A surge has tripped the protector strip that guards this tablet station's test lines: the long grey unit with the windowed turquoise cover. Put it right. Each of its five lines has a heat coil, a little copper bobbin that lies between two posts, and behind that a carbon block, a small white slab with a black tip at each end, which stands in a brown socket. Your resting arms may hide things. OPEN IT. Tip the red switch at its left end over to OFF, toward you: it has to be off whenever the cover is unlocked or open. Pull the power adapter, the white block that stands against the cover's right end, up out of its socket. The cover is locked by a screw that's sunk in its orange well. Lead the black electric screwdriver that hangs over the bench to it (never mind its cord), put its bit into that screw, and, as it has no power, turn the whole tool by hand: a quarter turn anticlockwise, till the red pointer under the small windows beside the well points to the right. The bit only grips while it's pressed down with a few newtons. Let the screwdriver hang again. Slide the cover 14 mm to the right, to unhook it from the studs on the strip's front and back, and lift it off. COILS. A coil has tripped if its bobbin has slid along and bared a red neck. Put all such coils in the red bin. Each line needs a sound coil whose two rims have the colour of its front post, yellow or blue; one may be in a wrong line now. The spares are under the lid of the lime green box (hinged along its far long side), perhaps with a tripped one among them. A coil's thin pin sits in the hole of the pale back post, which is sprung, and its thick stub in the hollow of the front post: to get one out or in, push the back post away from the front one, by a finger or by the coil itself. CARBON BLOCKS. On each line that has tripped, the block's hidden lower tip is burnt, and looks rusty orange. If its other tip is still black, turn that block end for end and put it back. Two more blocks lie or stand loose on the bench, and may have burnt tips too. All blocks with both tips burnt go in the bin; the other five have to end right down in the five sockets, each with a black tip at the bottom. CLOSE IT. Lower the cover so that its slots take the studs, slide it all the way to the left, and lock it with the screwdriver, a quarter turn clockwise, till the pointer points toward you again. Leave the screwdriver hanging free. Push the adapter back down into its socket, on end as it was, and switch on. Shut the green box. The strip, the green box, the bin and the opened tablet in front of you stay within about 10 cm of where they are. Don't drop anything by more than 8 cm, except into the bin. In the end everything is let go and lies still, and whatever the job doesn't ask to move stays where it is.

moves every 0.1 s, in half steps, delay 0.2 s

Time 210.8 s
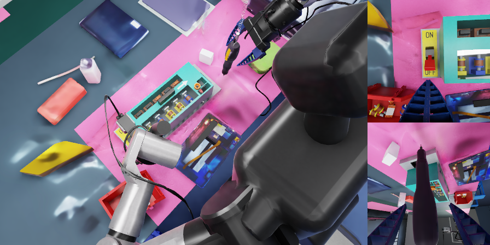C571 R540737391439576476537500407079e635645391 L462760320474593527574501567000e465689238

R534446516
R540444516
R542482529516484512492
R544524541530468526492
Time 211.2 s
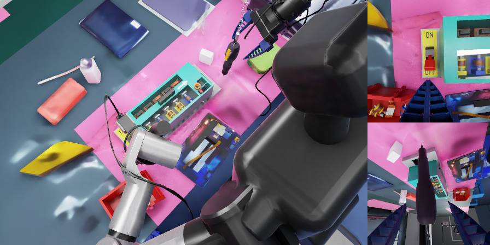C571 R545728393439575476537500407079e637637388 L462760320474593527574501567000e465689238

R530572556525466521495
R512600566519468512500
R471598563505478491500
R442586558498484476500
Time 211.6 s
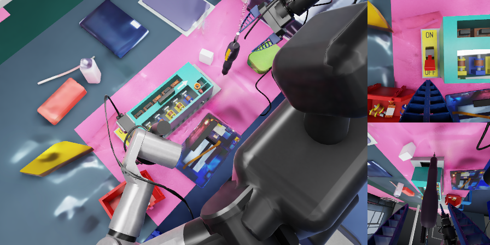C571 R551734402435572474555520419072e636642389 L462760320474593527574501567000e465689238

R412568555503482467500
R408566551506482459500
R404552541520476458500
R409546535533472457500
